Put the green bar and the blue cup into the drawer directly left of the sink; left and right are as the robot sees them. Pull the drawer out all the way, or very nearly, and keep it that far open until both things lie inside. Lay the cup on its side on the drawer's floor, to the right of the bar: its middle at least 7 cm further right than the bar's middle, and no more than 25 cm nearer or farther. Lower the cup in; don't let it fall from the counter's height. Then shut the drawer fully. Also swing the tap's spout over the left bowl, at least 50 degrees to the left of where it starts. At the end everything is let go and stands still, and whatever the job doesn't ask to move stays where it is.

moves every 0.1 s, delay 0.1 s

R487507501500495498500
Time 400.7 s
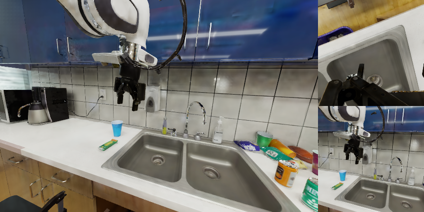C510 R469523349488599510419484556088e414436241

R474514502499489495500
R454524503499480491492
R440531504499474488492
R430535502500469485488
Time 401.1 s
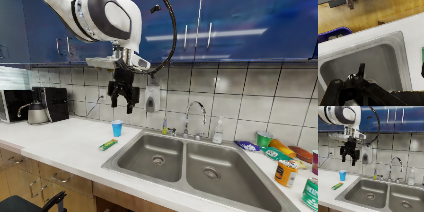C510 R461528350490599506412488547083e414437240

R426537501500467484494
R425538500501466484489
R426538500501465484494
R428539501501465484490
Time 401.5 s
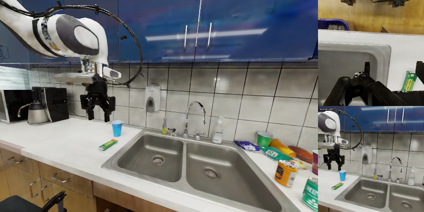C510 R436540352503600503401502515069e414438237

R429539502500465484495
R429539504499466484489
R428541507499467485494
R426542509498467485489
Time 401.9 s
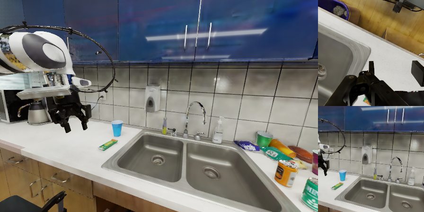C510 R413551352517598506404518478058e415437240

R424544510497467486494
R421544511497467486490
R418544513496468487494
R415544514496468487490
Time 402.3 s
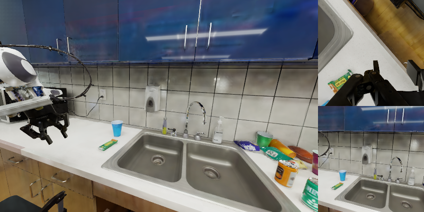C510 R392563352531594514423534446046e411433254

R413545515495469488494
R415550517496471488491
R419554517497473487494
R430566519502480485493
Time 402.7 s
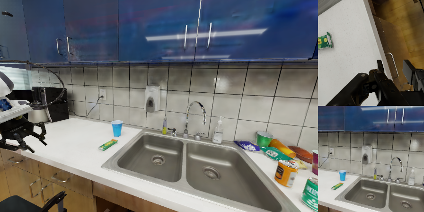C510 R369575354539588527454544423035e406435281

R438577520506486483500
R456588520514495482500
R471596522520501482500
R485595522523505483500
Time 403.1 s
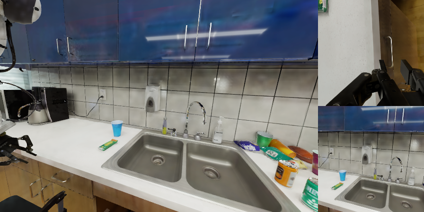C510 R353594358548577542476557422030e395450312

R492590522525507484500
R494572521522507487500
R494556520519506490500
R493532517513504494500
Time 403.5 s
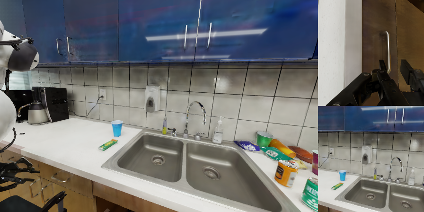C510 R353619361561558554483576437030e374476325

R493514515508502497500
R494502512505501499500
R496495510504501500500
R498494508503501500500
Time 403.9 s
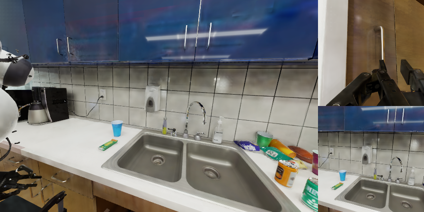C510 R351627363564552556485580442030e368487325

R499495506
R499496504
R500498503
hold
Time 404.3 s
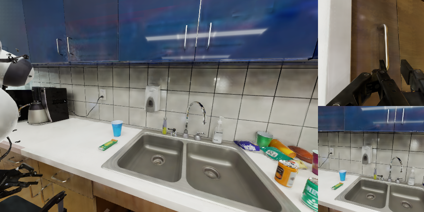C510 R351626365564551557484581444030e368487325

hold
hold
hold
hold
hold
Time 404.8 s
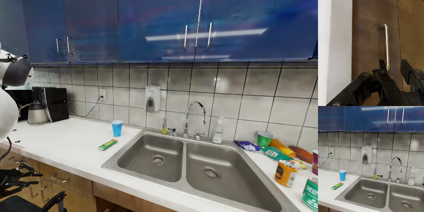C510 R351625365564551557485582445030e368487325

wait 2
R507505506
R513511511
R520518516
R523524517
R521526514
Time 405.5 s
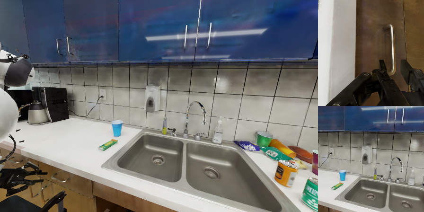C510 R355626369565549558486583446030e368488326

R517524512498500502500
R513522510497501502500
R511520509497501502500
R506516505497501503500
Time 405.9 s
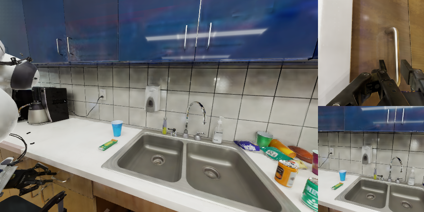C510 R361631374565548559487584447030e369491328

R503513502497500503500
R500511499497500503500
R499510498497501502500
R500509497497501502500
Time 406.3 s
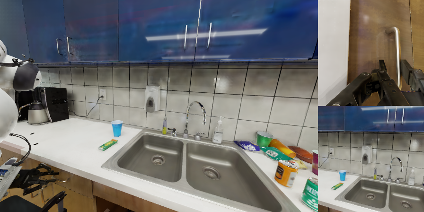C510 R362632375565548559487583446030e370492329

R500509497497501502500
R500508498498501502500
R501506499
R500504499
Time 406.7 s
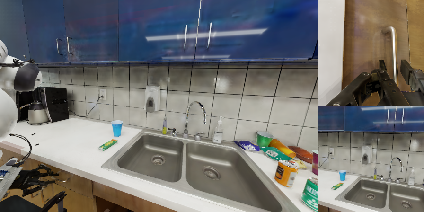C510 R362634375565550558486582445030e370492329

hold
hold
R498499499
hold
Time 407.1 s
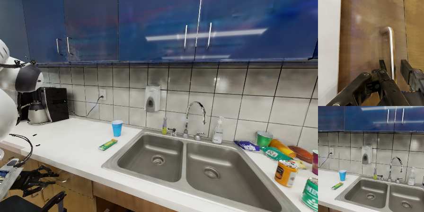C510 R362635374565551557485582445030e370493330

hold
hold
R501499501
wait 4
R501499500500500500471
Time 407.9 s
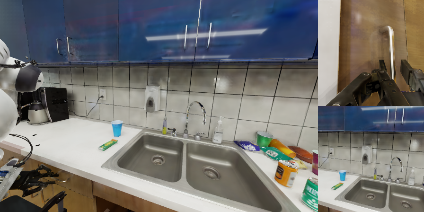C510 R362635374564551557485582445030e371493330

R501499500500500500471
R501499500500500500475
R500499500500500500485
R500498500500500500492
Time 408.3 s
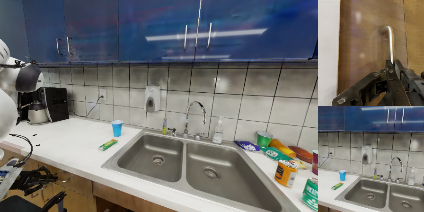C510 R362635374564551557485582445009e371493330

R500498500500500500492
R500498500500500500492
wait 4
R496499485498500500492
R492499471496500500492
R487499451494501500492
R482499433491501501492
R478499421489501501492
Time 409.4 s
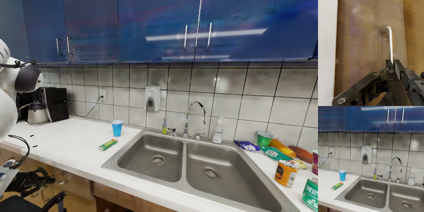C510 R361635370565552556484581443009e370492329

R477499416489501502492
R477499418489501502492
R478499422489501502492
R482499435491501501492
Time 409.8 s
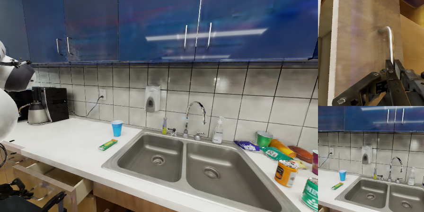C510 R355635349565558550483575436009e367490326

R485499447493501501492
R488499458494500501492
R490499464495500501492
R490499466495501501492
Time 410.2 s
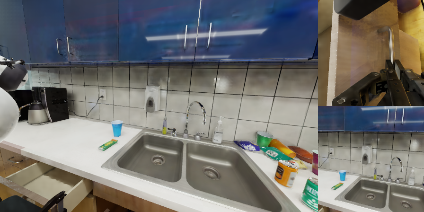C510 R351635334564561546482570431009e365490323

R490499466495501501492
R492499472496501501492
R494499479497501501492
R495499485
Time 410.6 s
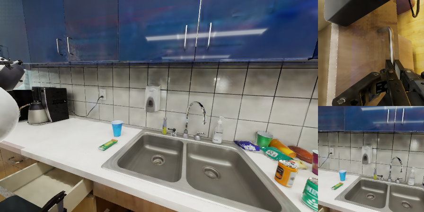C510 R349635329564563544481568429009e364490322

R496499487
R496499487
R496499487
R496499487
R496499487
R496499487
R496499487
R496499487
R496499487
R496499487
R497499492498501500516
R499500497498501500516
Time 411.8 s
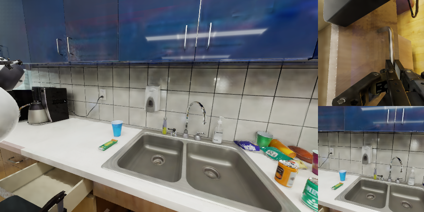C510 R349635328564563544481568429009e364489322

R490491492498501500515
R483482490499500500506
R479460494496502503500
R478442500493503506500
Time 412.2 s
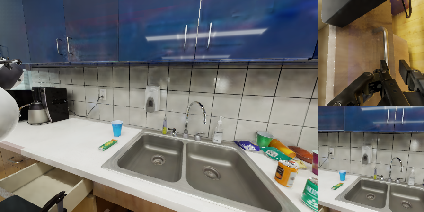C510 R346633325563565542479566428025e365487322

R488425513490506510510
R500415524487509514510
R521419537490515518517
R538427546494520520510
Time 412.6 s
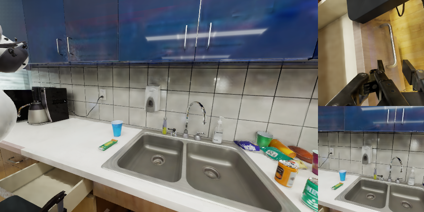C510 R338614327558575530466557425036e374471321

R553442549500524519517
R560454547503526518509
R561461545505528517517
R559463544507529517510
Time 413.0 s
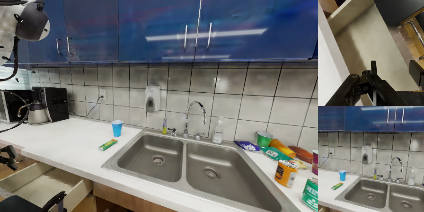C510 R350597343547587514436545438055e397451316

R558465547508529517516
R559466550508529517508
R561470554508528516511
R563473557508527516500
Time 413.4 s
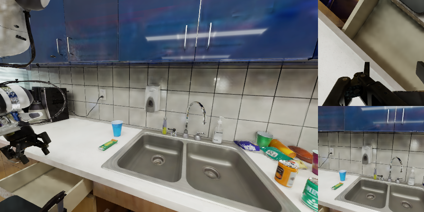C510 R367589358535594506413535465073e409441306

R562480559508524515506
R561485559507523514500
R560491559506521513500
R559495560505520512500
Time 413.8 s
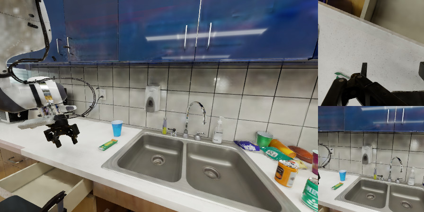C510 R386583376522597506403522493079e416438300

R557498563505519512500
R555501566504518512500
R550505564503517512500
R547508563503516512500
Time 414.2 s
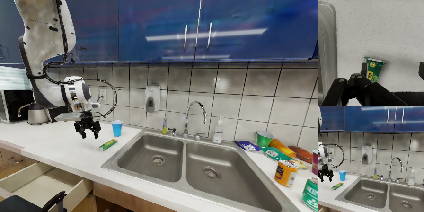C510 R405580393513599508402512516079e423439303

R536509553502512511500
R528509544502509509500
R516508530501505506500
R507506519501502504500
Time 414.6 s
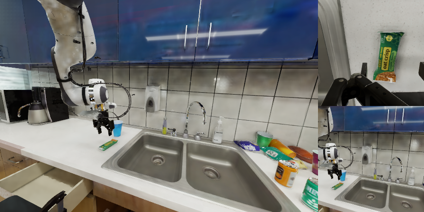C510 R417581406506599510405502530079e430443310

R502505512
R500504508
R501503507
R501503507
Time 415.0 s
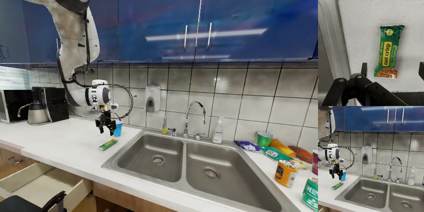C510 R417582409504599510405501531079e431444312

R501503506
R502503505
R502503503
R501502501
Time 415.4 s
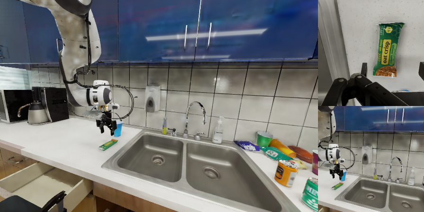C510 R418582410503599510405499531079e432445313

hold
hold
R499498500
hold
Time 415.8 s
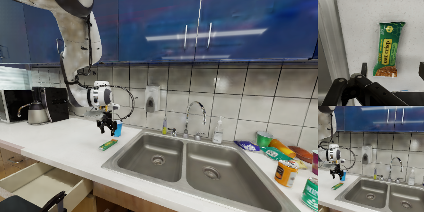C510 R418583411502599510405499530079e432446313

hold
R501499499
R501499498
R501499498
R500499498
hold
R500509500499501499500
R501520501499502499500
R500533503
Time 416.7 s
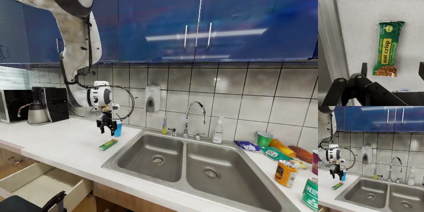C510 R418583411503599510405500531079e432446314

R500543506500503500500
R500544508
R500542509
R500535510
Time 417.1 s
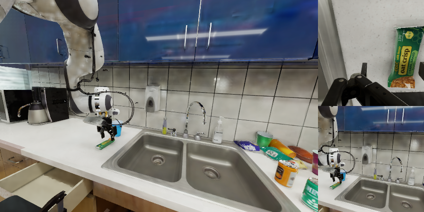C510 R418593410503600509405500532079e432450319

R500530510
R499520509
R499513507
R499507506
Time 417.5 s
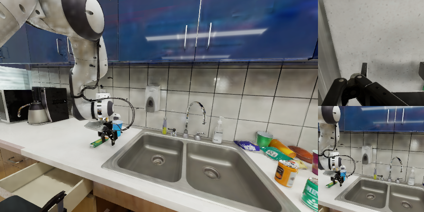C510 R418600411503600509406500533079e433454324

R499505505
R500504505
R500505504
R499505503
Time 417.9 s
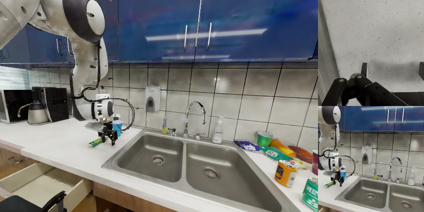C510 R418600412503600509406500533079e433455325

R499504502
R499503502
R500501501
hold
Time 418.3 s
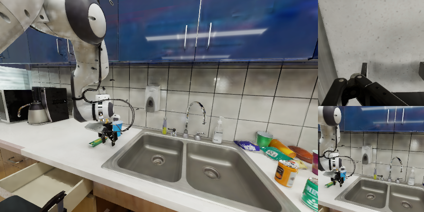C510 R418602412503600509406500533079e433456326

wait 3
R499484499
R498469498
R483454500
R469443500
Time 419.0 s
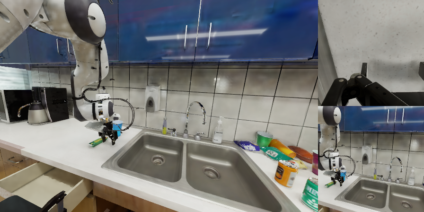C510 R417599414503599511406499533079e433455325

R452449501
R440458503497499499500
R444473502497500499500
R453483501497501500500
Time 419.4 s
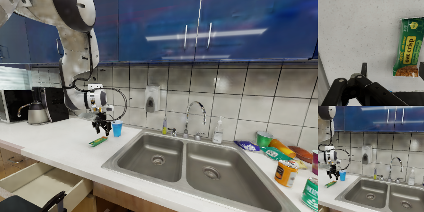C510 R403586418503599513405499532079e428450320

R474491498496501500500
R490495497496501500500
R499498496497501500500
R501499496497501501500
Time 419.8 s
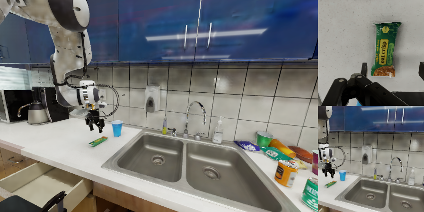C510 R394583419504599512405500532079e424450320

R501500495497501501500
R501500495497501501500
R501499496497501501500
R500499497
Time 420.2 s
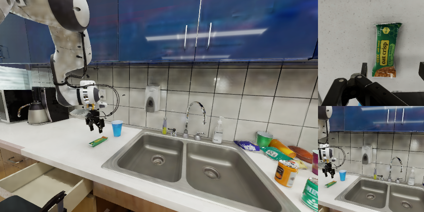C510 R394583418504599511406500533079e424450320

R499499498
hold
hold
hold
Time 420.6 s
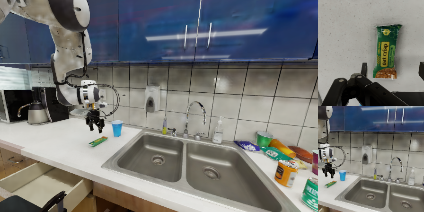C510 R394583417503600509406500534079e424450320

hold
hold
R501511502
R503521505
R504534508
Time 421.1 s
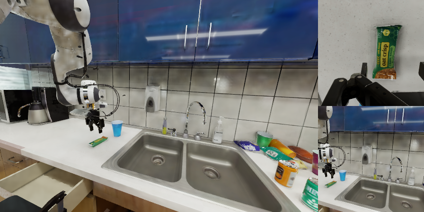C510 R394583417503600509406500533079e424451321

R505542512
R504543514
R502540514503499499500
R500533513503499499500
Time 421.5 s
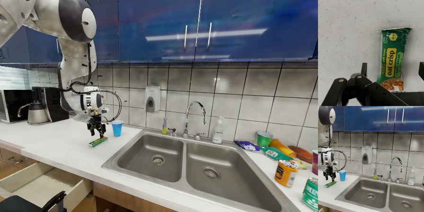C510 R396593418502600506406500533079e425455326

R499528512503500499500
R499518511504500499500
R499510509504501498500
R499505508504501498500
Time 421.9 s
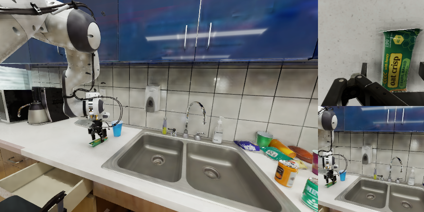C510 R396601419502600506405500532079e425460331

R499502507504501498500
R499501507504501498500
R500502506503501498500
R500502504
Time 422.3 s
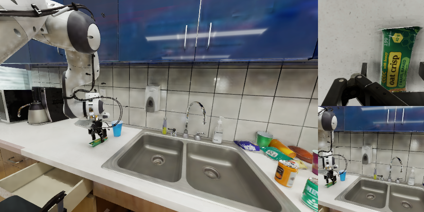C510 R396601420502600508405500532079e425461331

R500502503
R500501502
hold
hold
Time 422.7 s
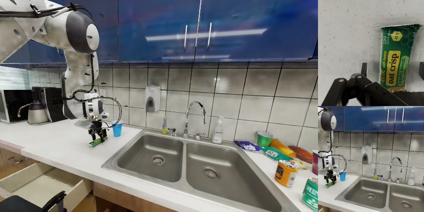C510 R395602421504600509405500533079e424461331

hold
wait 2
R500500499500500500460
R500500499500500500460
R500500499500500500460
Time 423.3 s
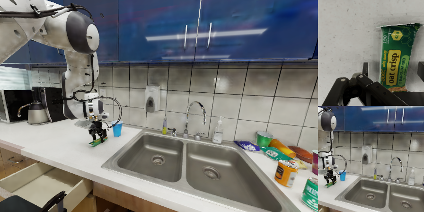C510 R396602421504600509406500533071e424461332

R500500499500500500460
R500500499500500500460
R500500499500500500460
R500500499500500500464
